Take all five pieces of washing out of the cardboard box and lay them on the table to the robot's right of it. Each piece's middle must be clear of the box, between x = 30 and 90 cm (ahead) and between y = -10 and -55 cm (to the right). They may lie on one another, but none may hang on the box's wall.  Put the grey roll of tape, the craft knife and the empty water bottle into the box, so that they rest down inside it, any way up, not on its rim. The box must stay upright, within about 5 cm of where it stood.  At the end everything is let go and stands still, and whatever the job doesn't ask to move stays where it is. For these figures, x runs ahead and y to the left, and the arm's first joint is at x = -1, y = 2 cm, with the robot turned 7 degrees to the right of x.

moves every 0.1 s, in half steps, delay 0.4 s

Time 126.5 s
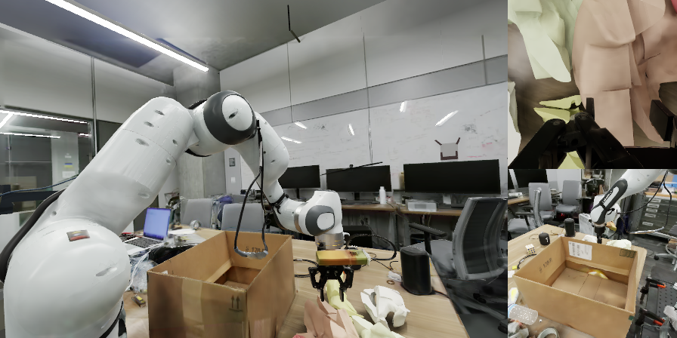C498 R557603421500600500400500502055e478469366

R403364535
R384386539
R376402540
R383424536500504498485
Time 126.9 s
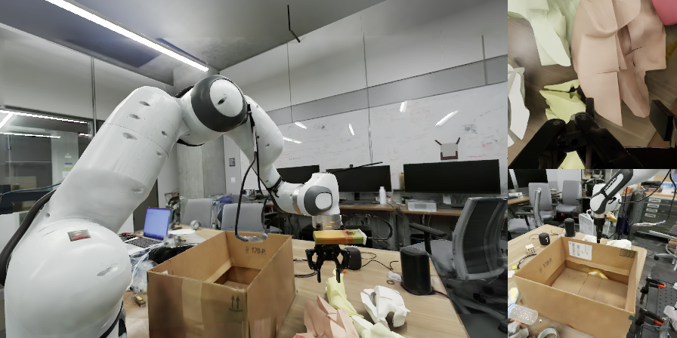C498 R555586424499600500400499501055e473462362

R395440530500504498485
R404454525500504498487
R431470512
R431476514500504498500
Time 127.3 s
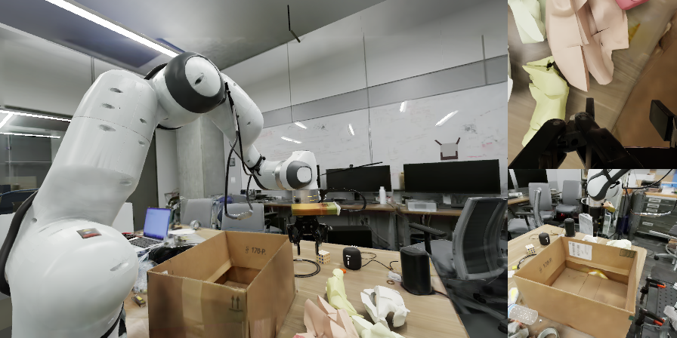C498 R540568432500600500400500502054e463454357

R428480518
R416478526500504496500
R430482520
R426484523500504496500
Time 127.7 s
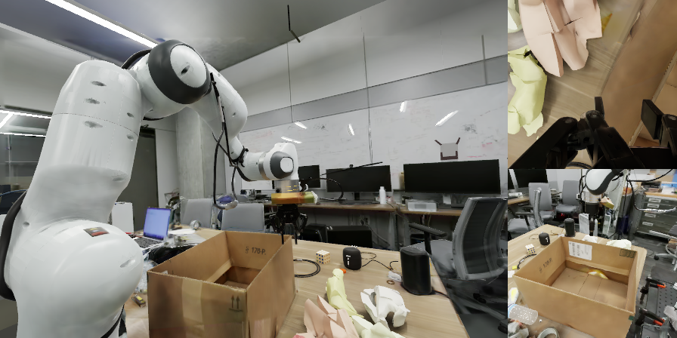C498 R527561438500600500400500503040e456450353

R424488523
R417492528500506496500
R430494520
R428496522
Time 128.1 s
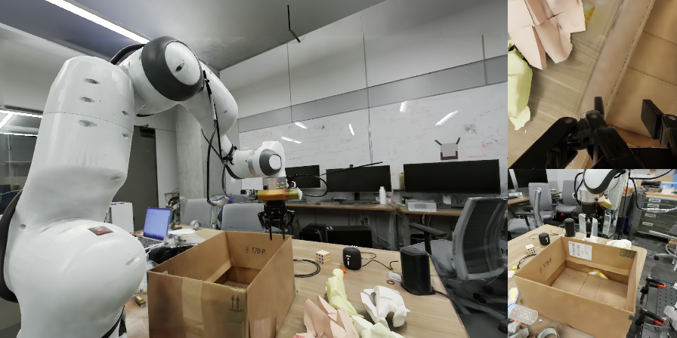C498 R517558443501600500400501505040e453448352

R426498523502504498500
R419498527
R432498522
R430498524502504496500
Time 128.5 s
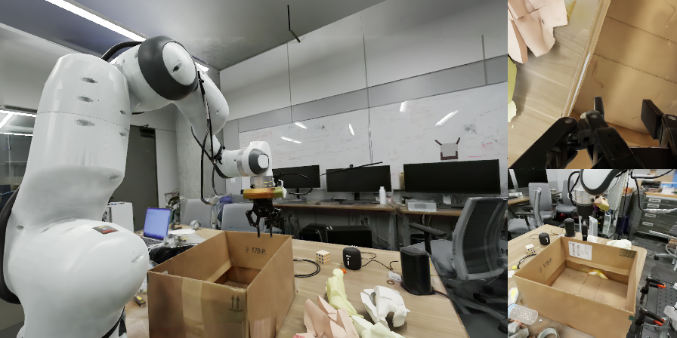C498 R506557448502600500400502507040e450448352

R429500526502504496500
R419500531502504496500
R434500526
R431500528502504496500
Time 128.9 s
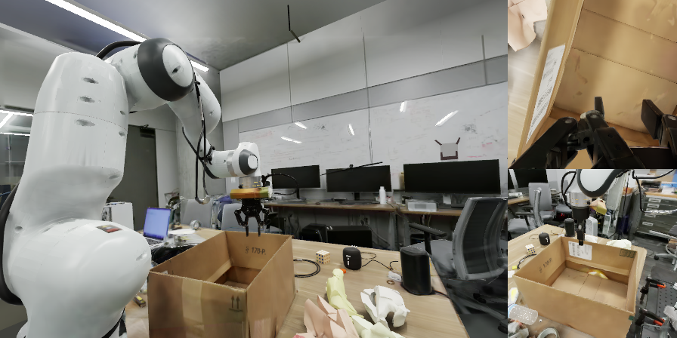C498 R495557453502600500400502508040e447447352

R431502530502504496500
R421502535502506496500
R437502531
R436502536
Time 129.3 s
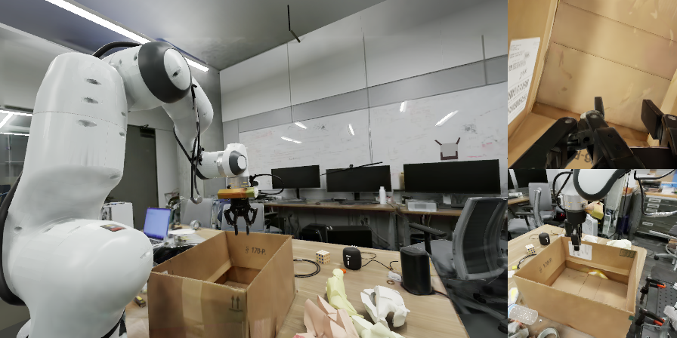C498 R484556458503600500401503510040e445447353

R434502540502504496500
R427502547
R439504543
R435506546500504498500
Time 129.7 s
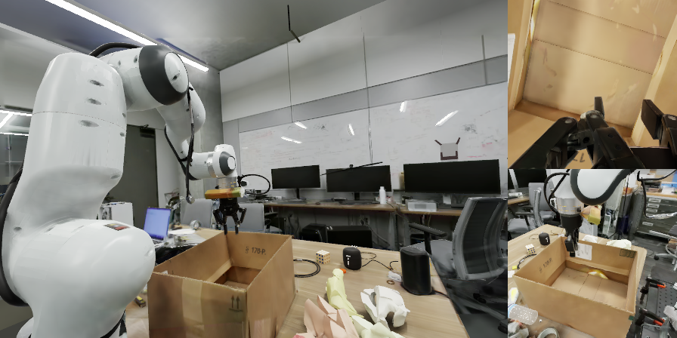C498 R473556462504600500401504512040e443447354

R435508548
R426508553500504498500
R441508545
R435508546500504496500
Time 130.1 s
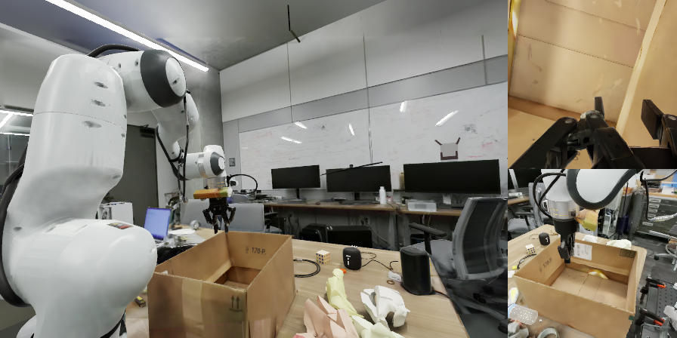C498 R462556467505600500401505514040e441448355

R433510548
R424512553498506496500
R437512545
R435520548
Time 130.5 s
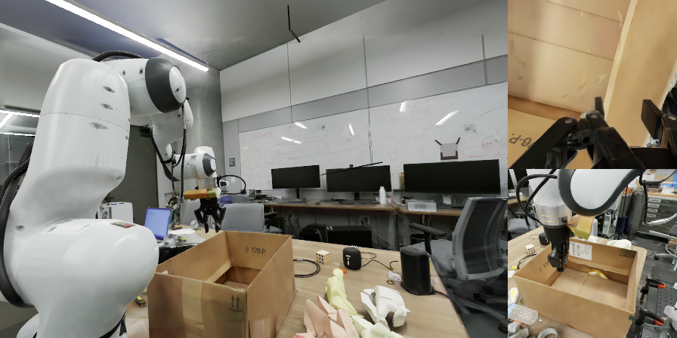C498 R452556472506600501401506515040e440449358

R435526550500504498500
R426530553
R439528545
R439538545498502498500
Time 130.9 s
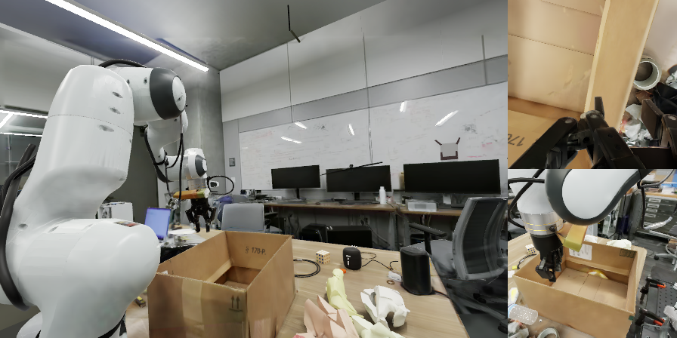C498 R441556477507600501402507517040e438451363

R441550545
R437560547498504498500
R448552540
R454564537
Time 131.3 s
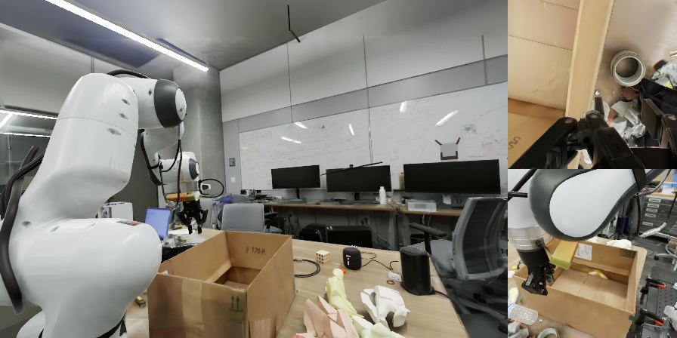C498 R431559482508600501402507519040e436454368

R462576537
R462588539
R468576536
R472584533
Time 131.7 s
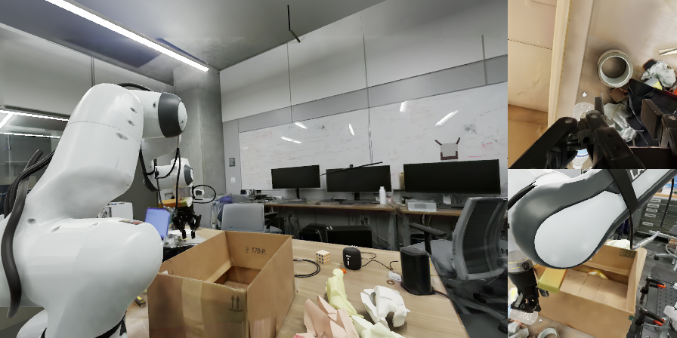C498 R423566486508600499402508520040e434458374

R477588531
R479598529
R483582526
R485586526
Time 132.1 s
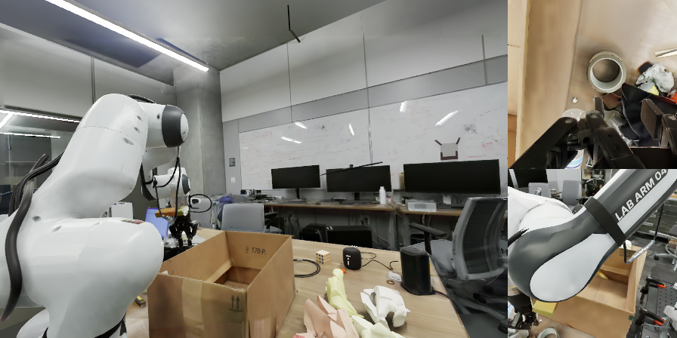C498 R419576488508600498402508520040e433463380

R485590528
R485594528
R489584525
R493578523
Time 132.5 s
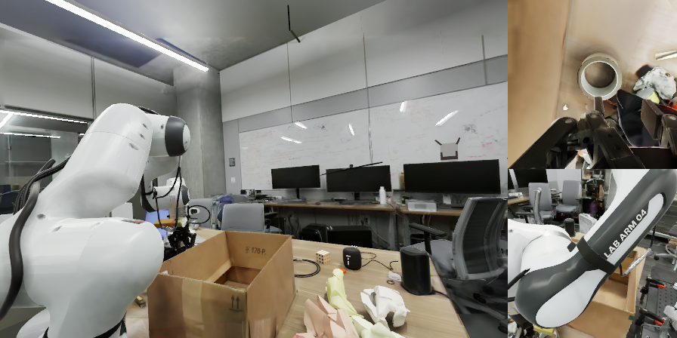C498 R416587489508600498402508520040e432468385

R498568520
R500560520506500497500
R500554518506500497500
R500548516
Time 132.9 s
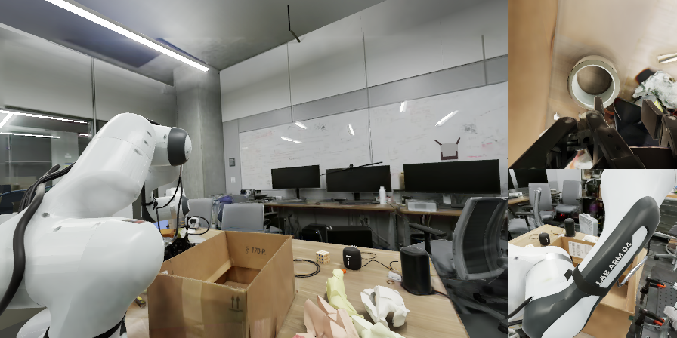C498 R414599491507600498402508520040e432474390

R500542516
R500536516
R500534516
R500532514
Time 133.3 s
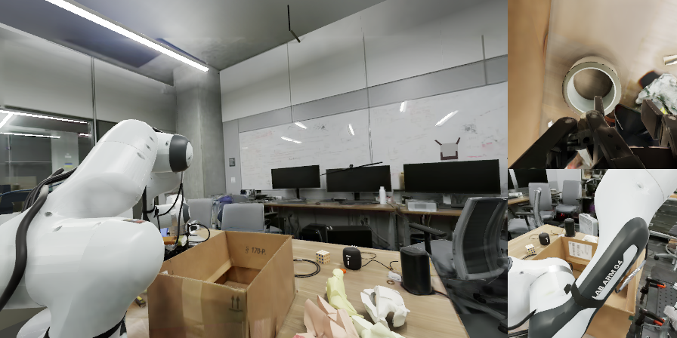C498 R414606491507600498402508521040e432478392

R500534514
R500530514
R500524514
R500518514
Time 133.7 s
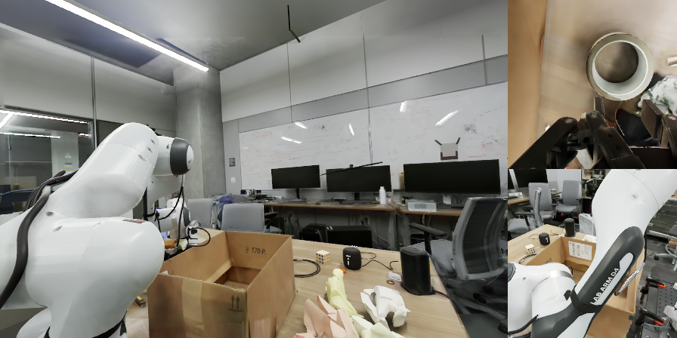C498 R414609492507600498402507521040e431480394

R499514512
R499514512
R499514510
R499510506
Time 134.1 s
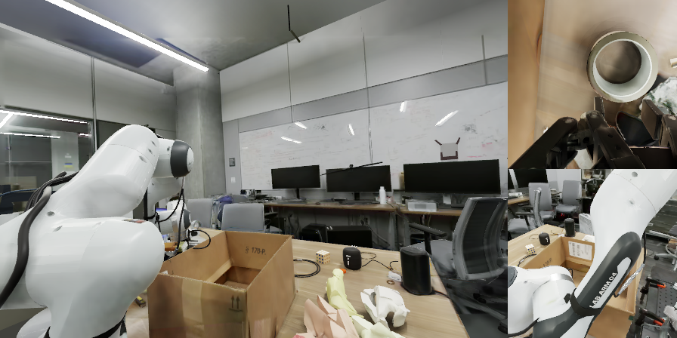C498 R414612492507600498402507521040e431481395

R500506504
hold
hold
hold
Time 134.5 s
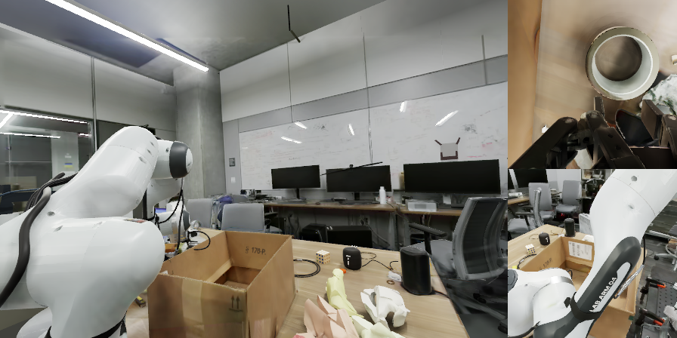C498 R414613493508600500402508521040e430482395

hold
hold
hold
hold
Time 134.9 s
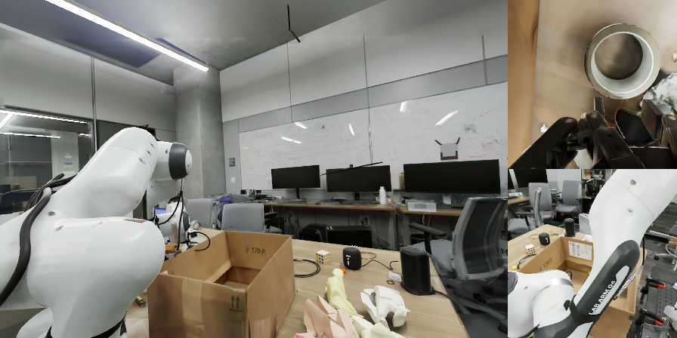C498 R414614494509600500403509521040e430483395

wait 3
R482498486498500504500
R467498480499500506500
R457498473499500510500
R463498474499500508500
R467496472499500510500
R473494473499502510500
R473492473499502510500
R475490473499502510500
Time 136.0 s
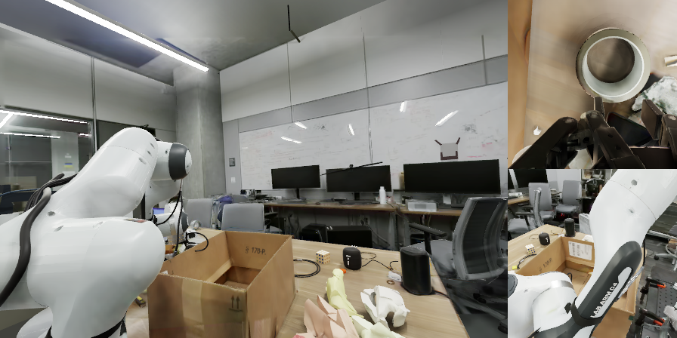C498 R411614493507600500402507520040e429483395

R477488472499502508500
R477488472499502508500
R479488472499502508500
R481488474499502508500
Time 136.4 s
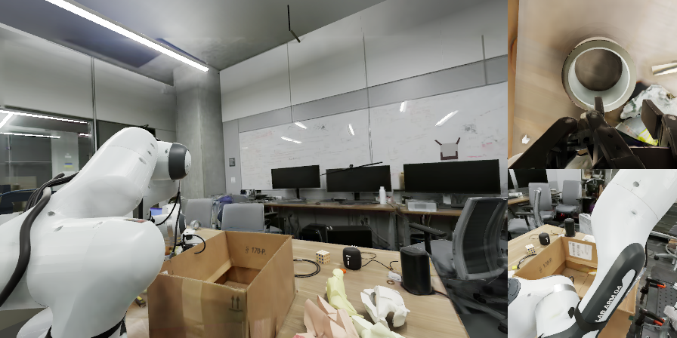C498 R407615491505600500402505519040e429482395

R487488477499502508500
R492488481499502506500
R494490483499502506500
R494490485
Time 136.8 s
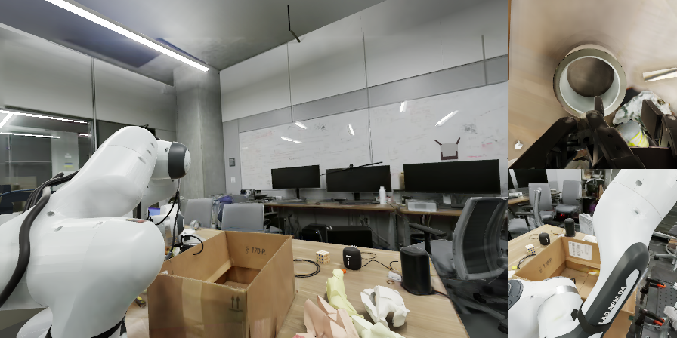C498 R404615490503600500402503519040e429482395

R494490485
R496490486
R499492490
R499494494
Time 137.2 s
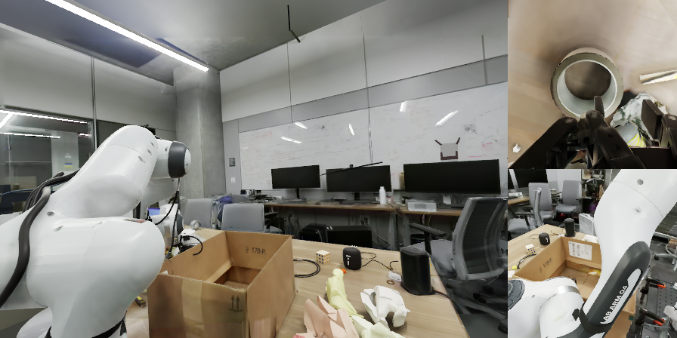C498 R404615489502600500402502520040e429481394

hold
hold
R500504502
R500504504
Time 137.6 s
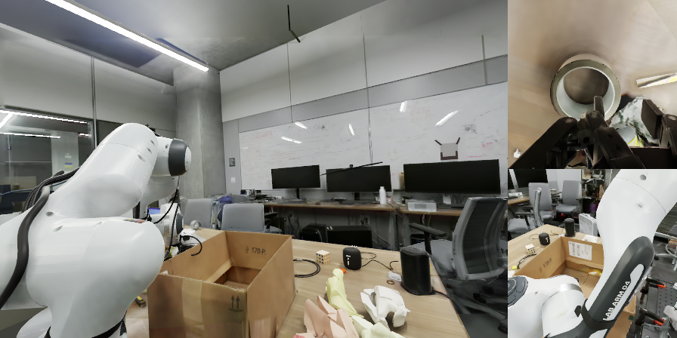C498 R403613487500600500402500521040e430479394

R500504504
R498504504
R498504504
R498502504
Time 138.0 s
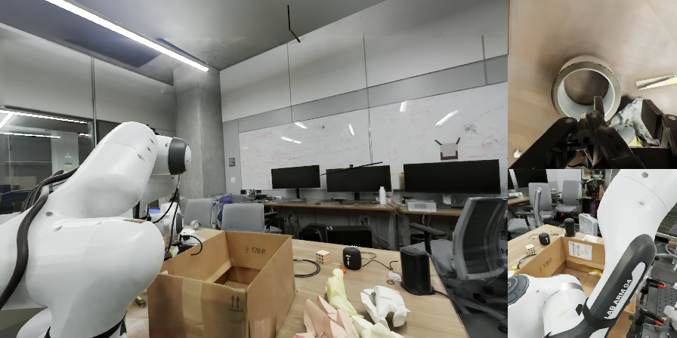C498 R403613486500600500402500520040e430479393

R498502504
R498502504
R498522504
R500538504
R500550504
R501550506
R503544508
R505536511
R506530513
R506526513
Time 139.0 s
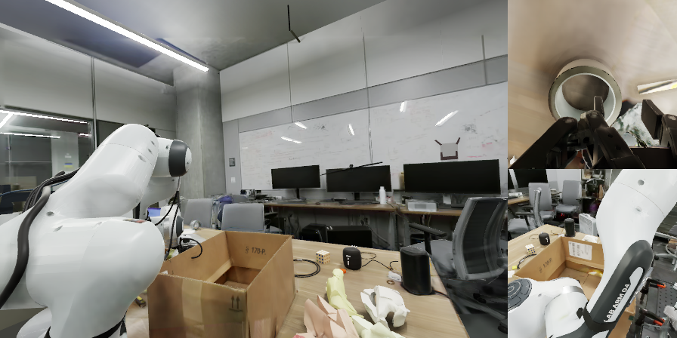C498 R403617486499600499402499520040e430481394

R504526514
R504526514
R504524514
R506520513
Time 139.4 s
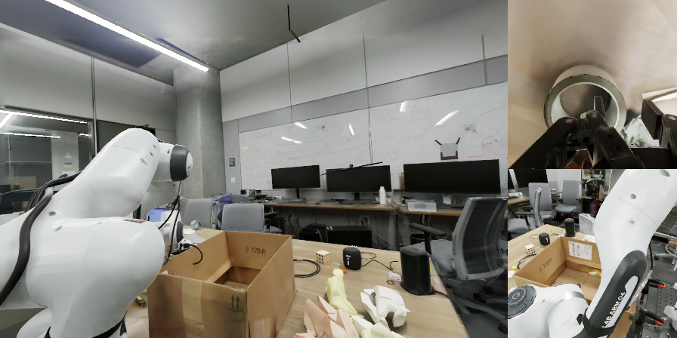C498 R403622485498600499402499520040e430483396

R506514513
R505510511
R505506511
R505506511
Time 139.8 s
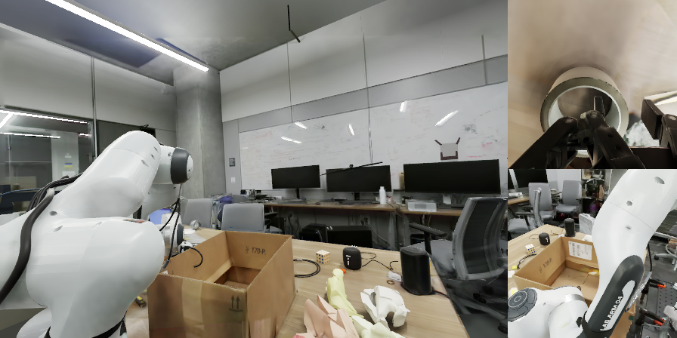C498 R402624485498600499402498521040e430485397

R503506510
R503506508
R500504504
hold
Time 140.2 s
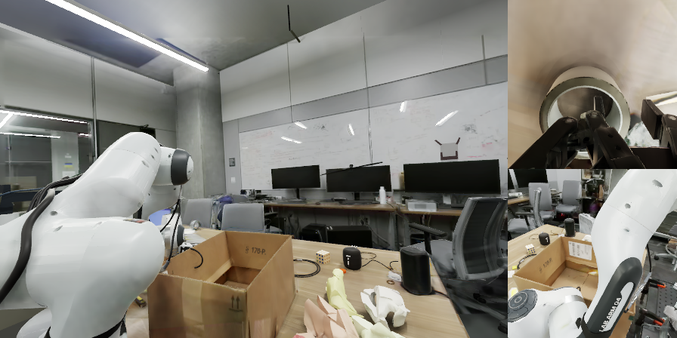C498 R403625486498600499402498521040e430486397

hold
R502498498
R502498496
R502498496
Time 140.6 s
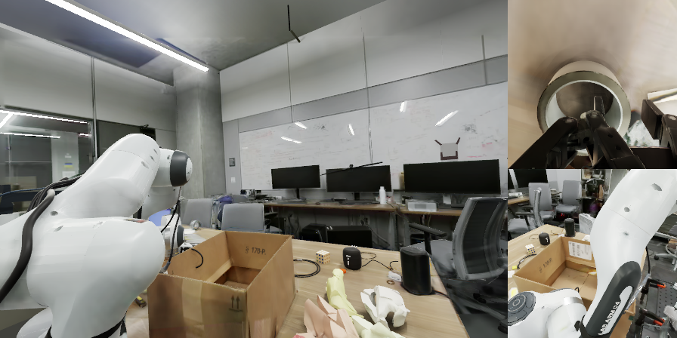C498 R403626487499600500402499520040e429487398

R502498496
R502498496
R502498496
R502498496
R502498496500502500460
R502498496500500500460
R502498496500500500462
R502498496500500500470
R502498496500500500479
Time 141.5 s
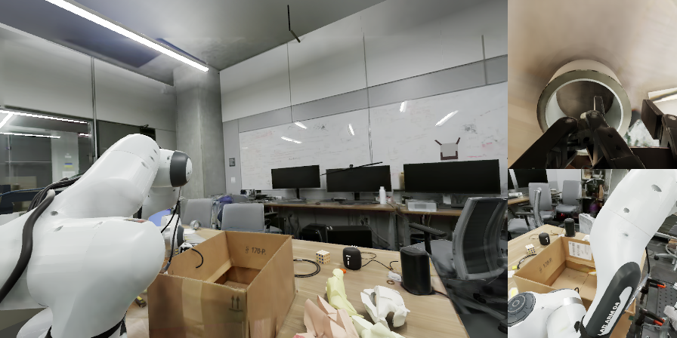C498 R403626487500600500402500520039e429487398

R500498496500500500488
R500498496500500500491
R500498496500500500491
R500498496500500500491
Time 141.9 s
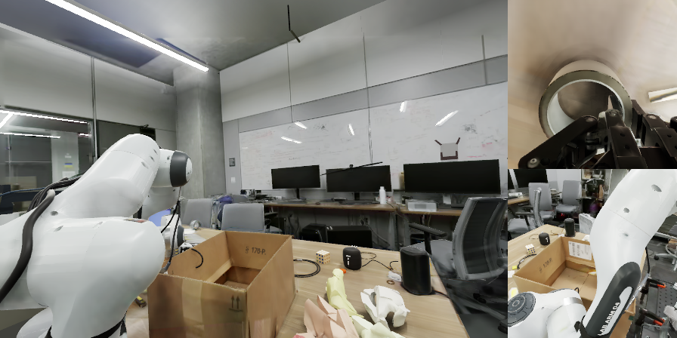C498 R403626487500600500402500520010e429487398

R500498496
R500498496
R500498496
hold
R498452498
R498406500
R493362505504502500491
R488330503506502499491
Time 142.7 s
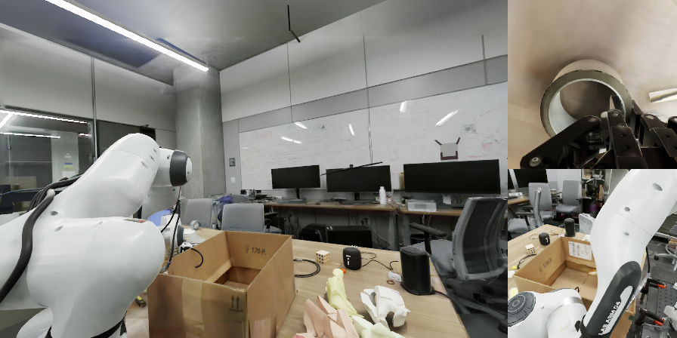C498 R403626487500600500402500520008e429486397

R482320502506504499491
R479322496506504499491
R483376494
R487428491
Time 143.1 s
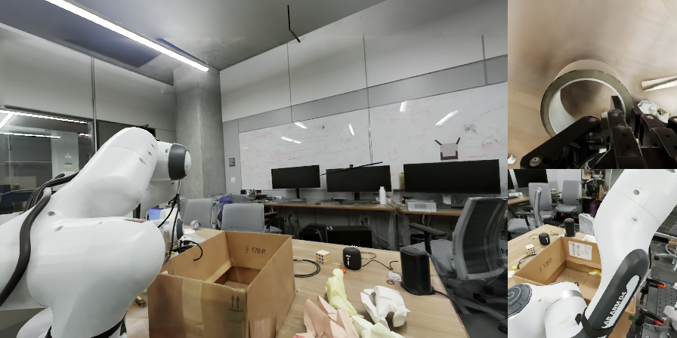C498 R403616488501600502402501520008e429481394

R491474491
R491500495
R492504499
R491500505
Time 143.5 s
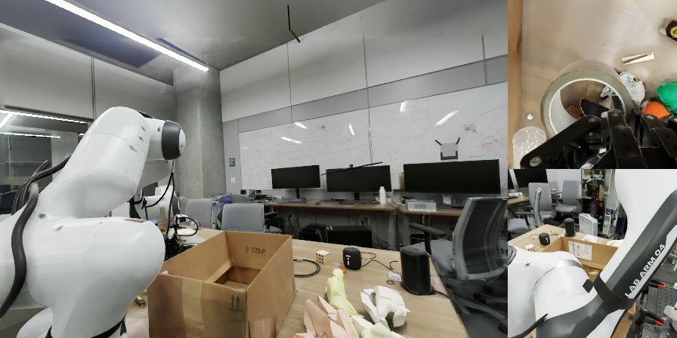C498 R402592489503600506402502521008e429469386

R491496509
R493496509
R495496511
R495496511
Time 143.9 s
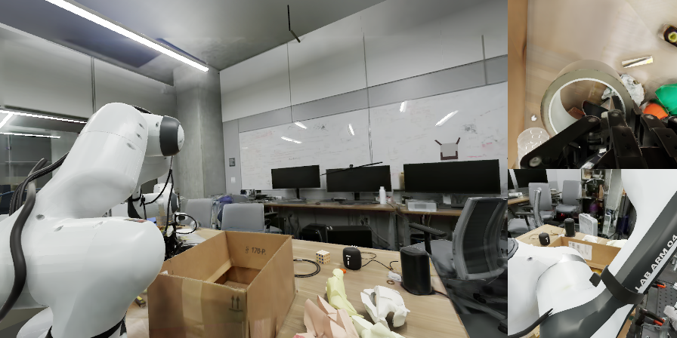C498 R401591487503600505402502522008e429467384

R497498508
R497500506
R498504504
R500504502
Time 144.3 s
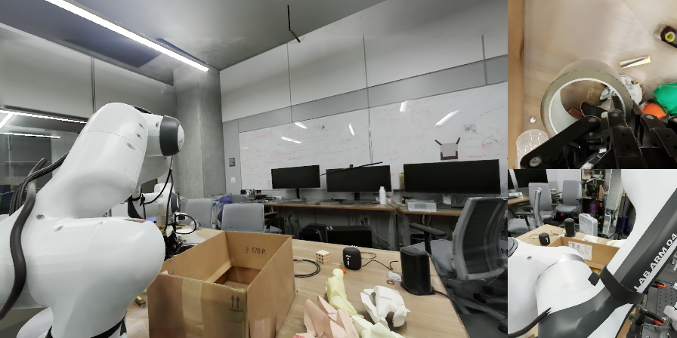C498 R401590488502600505403501523008e429467384

R500506500
R500504500
hold
hold
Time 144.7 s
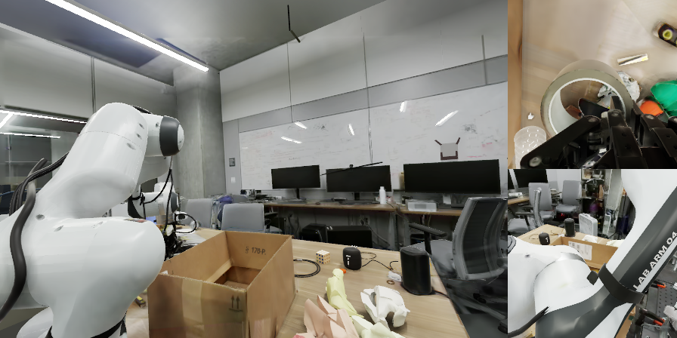C498 R400590488502600505402500522008e428467384

hold
hold
hold
R498452500504502500491
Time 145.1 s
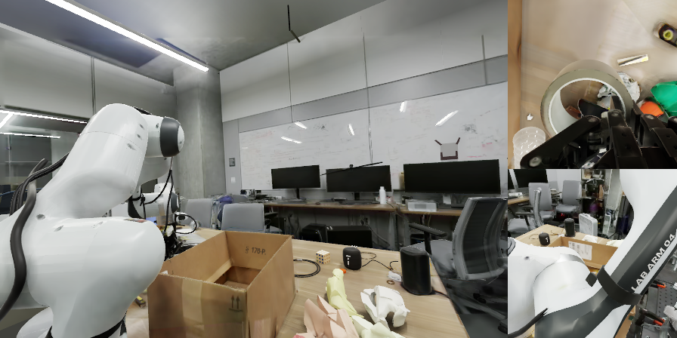C498 R400590489501600505402500522008e428467384

R496404500508502499491
R507362491510504499491
R519334476512504497491
R547336450508506497491
R568352426504506496491
R585392412500506496491
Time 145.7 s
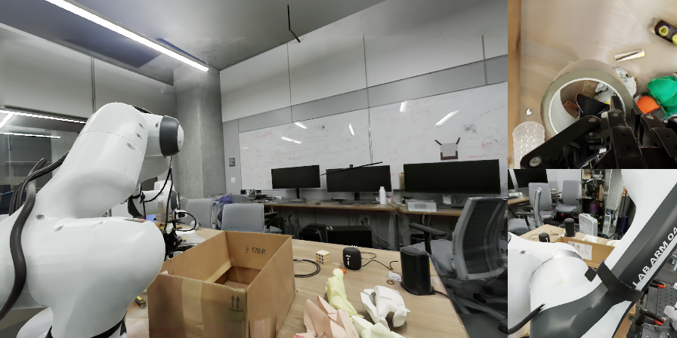C498 R400585490501600507402500522008e428466382

R590426409498506496491
R590450411
R568472428
R568480428498504498491
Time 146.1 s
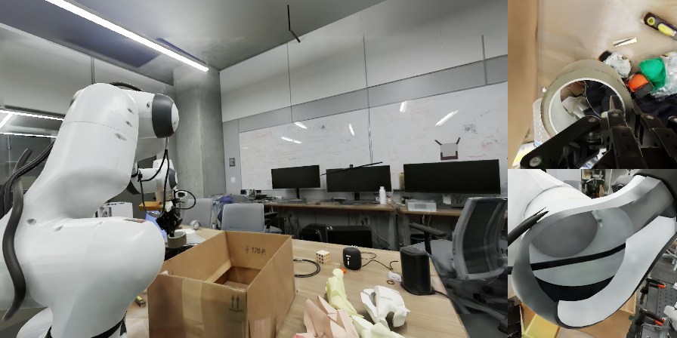C498 R404562488502599510403500524008e430456371

R572484425
R581484420498504498491
R571486432
R572490429500504498491
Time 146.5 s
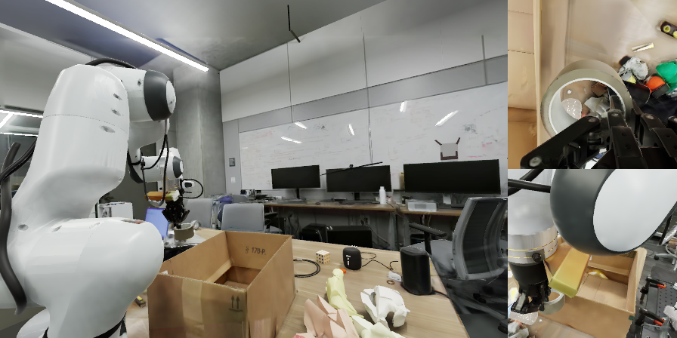C498 R415554480503600509403501526008e432450361

R574496427498504498491
R579500420
R567500432
R569506432500504498491
